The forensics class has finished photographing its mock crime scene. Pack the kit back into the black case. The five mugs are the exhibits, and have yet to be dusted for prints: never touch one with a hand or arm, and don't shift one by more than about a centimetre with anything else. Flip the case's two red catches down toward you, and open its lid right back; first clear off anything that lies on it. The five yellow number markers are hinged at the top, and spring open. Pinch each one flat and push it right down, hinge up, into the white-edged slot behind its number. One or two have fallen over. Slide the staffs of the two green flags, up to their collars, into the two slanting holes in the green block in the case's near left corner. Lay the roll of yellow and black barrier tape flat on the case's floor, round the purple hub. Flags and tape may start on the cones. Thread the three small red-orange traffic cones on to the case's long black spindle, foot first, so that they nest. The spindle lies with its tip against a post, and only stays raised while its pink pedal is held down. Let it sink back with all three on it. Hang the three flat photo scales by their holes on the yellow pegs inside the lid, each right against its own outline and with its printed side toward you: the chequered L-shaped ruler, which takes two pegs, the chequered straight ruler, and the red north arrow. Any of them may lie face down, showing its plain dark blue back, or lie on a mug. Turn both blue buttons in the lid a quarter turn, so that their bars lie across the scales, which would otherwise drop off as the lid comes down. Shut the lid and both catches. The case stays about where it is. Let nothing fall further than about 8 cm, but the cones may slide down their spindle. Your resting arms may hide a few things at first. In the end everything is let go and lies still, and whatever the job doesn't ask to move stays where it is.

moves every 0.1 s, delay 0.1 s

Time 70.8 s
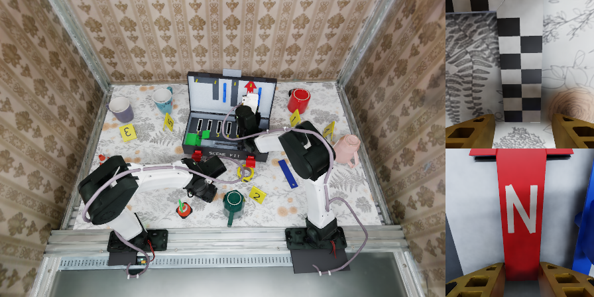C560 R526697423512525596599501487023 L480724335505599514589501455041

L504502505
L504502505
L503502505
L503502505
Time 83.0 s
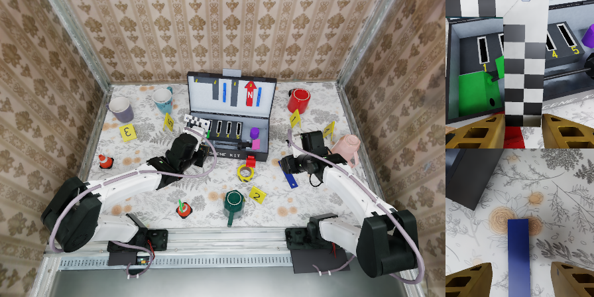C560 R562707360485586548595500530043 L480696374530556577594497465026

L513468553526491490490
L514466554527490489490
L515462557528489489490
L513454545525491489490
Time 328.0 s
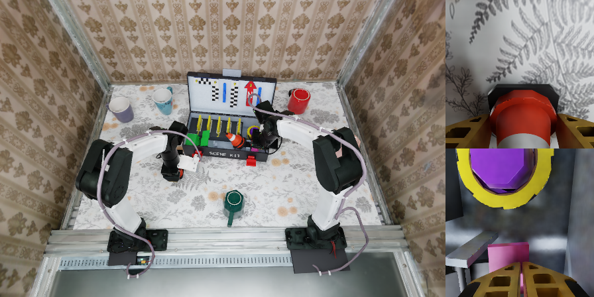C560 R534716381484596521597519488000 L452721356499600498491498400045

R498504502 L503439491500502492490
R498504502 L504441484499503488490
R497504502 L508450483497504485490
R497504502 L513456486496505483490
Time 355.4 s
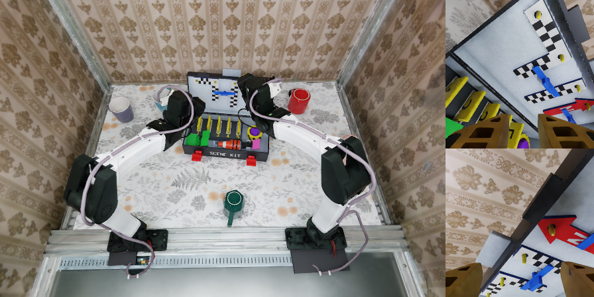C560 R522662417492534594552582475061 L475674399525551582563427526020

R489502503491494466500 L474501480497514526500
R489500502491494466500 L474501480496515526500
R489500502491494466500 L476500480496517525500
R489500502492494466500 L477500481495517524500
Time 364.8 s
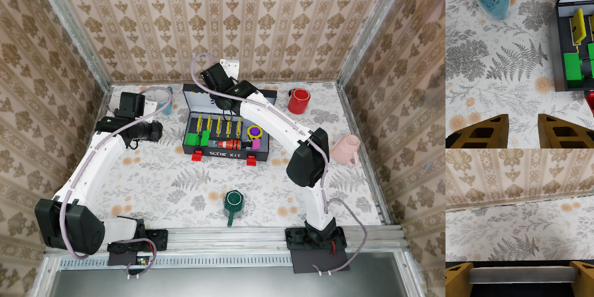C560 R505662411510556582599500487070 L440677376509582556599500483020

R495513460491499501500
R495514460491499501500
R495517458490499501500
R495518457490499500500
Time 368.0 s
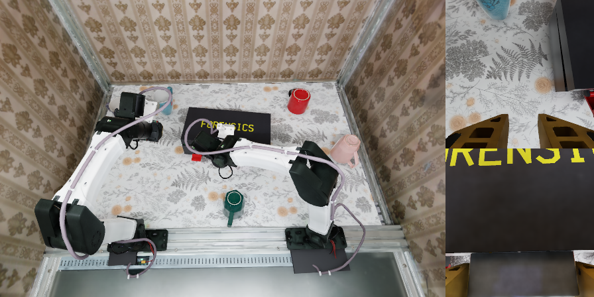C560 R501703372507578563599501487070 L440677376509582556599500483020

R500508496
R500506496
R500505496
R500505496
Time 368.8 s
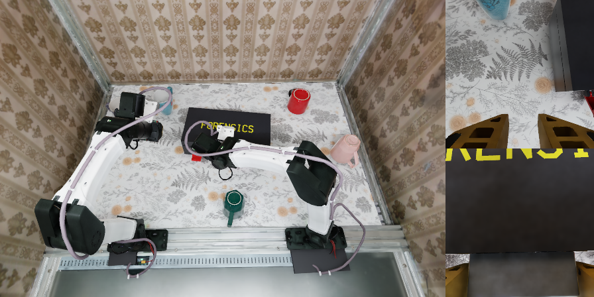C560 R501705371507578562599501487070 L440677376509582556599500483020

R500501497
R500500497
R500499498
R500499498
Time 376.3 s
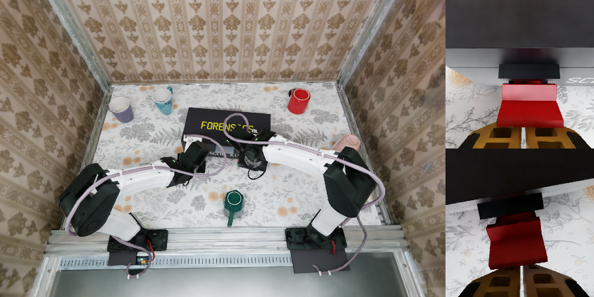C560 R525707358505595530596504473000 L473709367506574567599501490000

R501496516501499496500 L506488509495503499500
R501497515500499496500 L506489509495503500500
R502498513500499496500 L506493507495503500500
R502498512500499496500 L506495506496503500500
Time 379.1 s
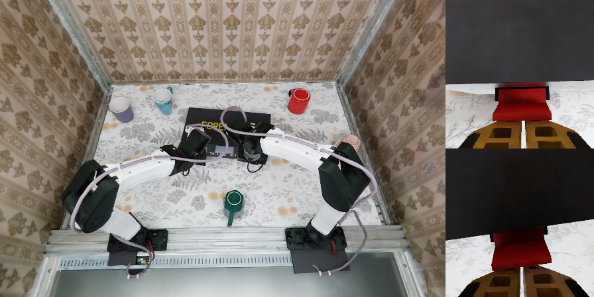C560 R526705363509595530597499474000 L475703369509578562599500486000

R500463483501496503500 L484470473498500502500
R507460486502490505500 L473472479496501504500
R513460486501484507500 L467475483493503505500
R520465486501477507500 L463479485492506506500
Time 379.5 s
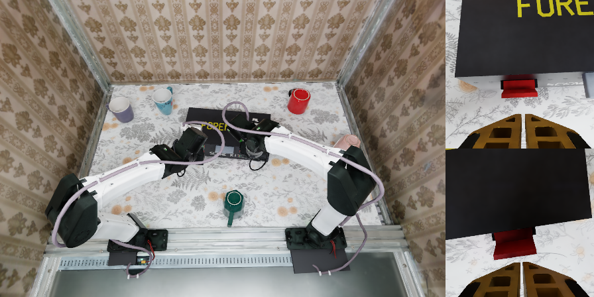C560 R528695364507592537597502477000 L472692366512576563599497484000

R524473486500473506500 L461481486490509506500
R522482483500469504500 L464482483490512506500
R515486483501467504500 L467482482491514505500
R509486486504466504500 L471483481492514504500
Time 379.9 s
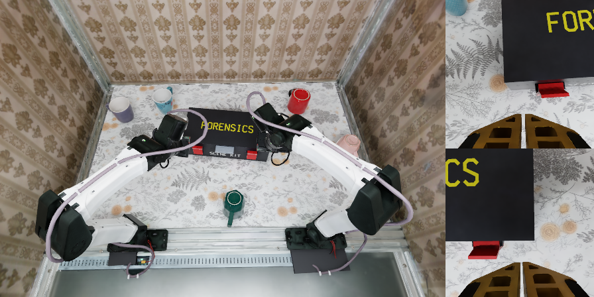C560 R542685366502590544600501493000 L460682368512578561598499481000

R505483490507465505500 L474485481492514503500
R498485491507468505540 L483491480493512502540
R492488491506472506540 L492498480493511502540
R485493490504476506540 L498502479494509501540
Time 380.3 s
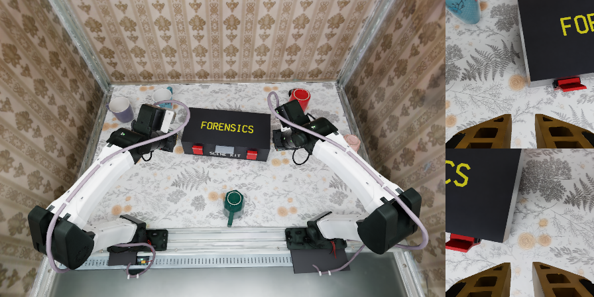C560 R551680367496586550599497512038 L453677368515580559596501473039

R484495490503479507540 L498503482494507500540
R484495490504481507540 L496501484495504500540
R483496490503483508524 L497500485496503500524
R482495490504484508508 L499500485496503500508
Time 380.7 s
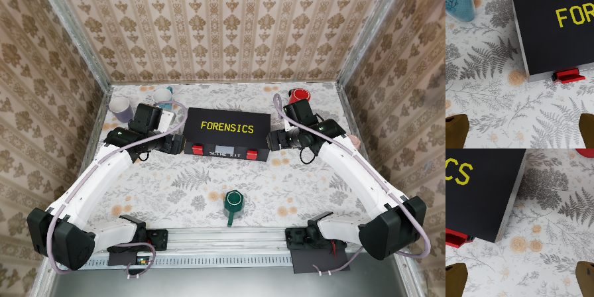C560 R553679367494585552598494521087 L453677367517581556595502469088

R483494491504484508500 L499501485496502500500
R482495491503485508500 L499502485496502499500
R481496491502487509500 L499502486496502499500
R478497490502488509500 L499503486496502499500
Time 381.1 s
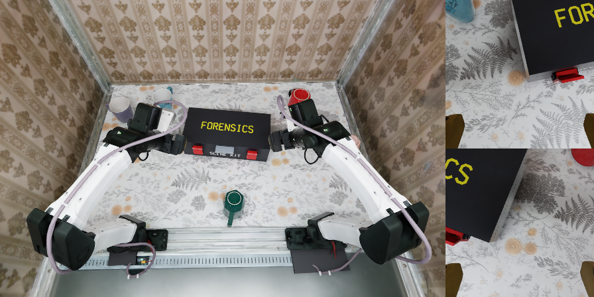C560 R554678368493584554596492526089 L453676366518581556595501468089

R478498490501489510500 L498503488497501500500
R478498490501489510500 L498503491
R478498490501489510500 L499504494
R480498491500491509500 L500505497
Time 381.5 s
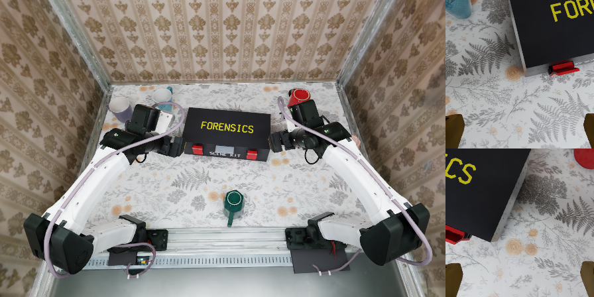C560 R553678367489583555596494528089 L452676364518582554595500468089

R483498494500493508500 L500505498
R486500496499494506500 L500504499
R489501496499496504500 L500504499
R493500497499497502500 L500504499
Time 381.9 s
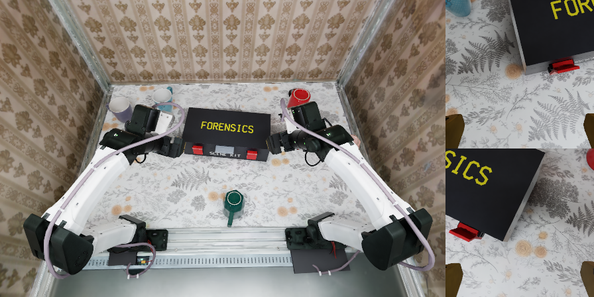C560 R550677366482582554594499533089 L452676363518582554595500467089

R496500498 L500504499
L500503500
hold
hold
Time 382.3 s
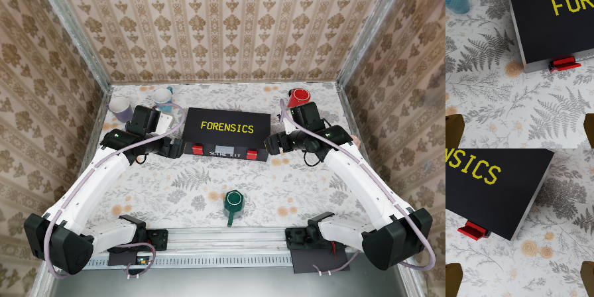C560 R549677365480582554594500535089 L452677363518583553595500467089

hold
hold
hold
hold
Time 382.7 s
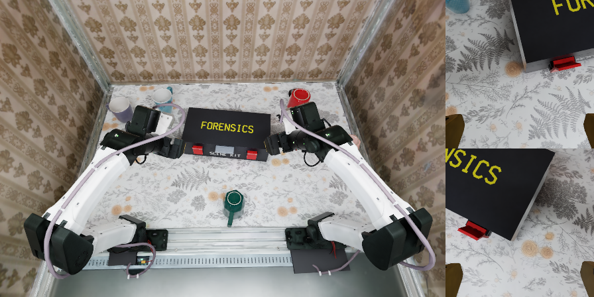C560 R549677365480582553594500535089 L452677363518583553595500467089

hold
hold
hold
hold
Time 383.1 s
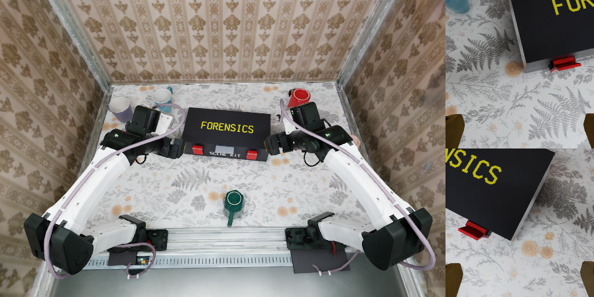C560 R549677365480582553594500535089 L452677363518583553595500467089

hold
hold
hold
hold
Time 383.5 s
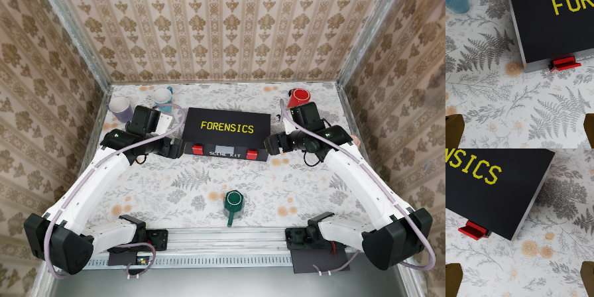C560 R549677365480582553594500535089 L452677363518583553595500467089

done
